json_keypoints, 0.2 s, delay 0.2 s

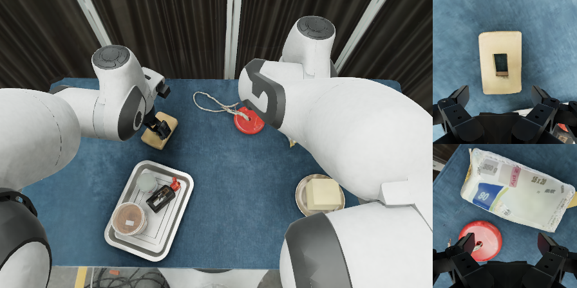R 622 -170 102, 2 2 -100, -71 -70 -3, 85. L 554 200 79, 0 0 -100, -46 -89 0, 85. Camera 208 -16 859, 37 3 -93, 4 -100 -1
{"right": {"points": [619.1, -171.9, 221.7, 658.9, -132.9, 103.2, 584.3, -206.6, 100.3]}, "left": {"points": [554.7, 199.7, 198.8, 530.4, 153.1, 78.9, 578.2, 246.1, 78.7]}}

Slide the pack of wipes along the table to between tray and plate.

{"right": {"points": [643.5, -153.9, 211.1, 688.6, -128.2, 90.9, 597.5, -179.9, 91.3]}, "left": {"points": [554.7, 199.9, 198.8, 530.4, 153.0, 79.0, 578.3, 246.2, 78.6]}}
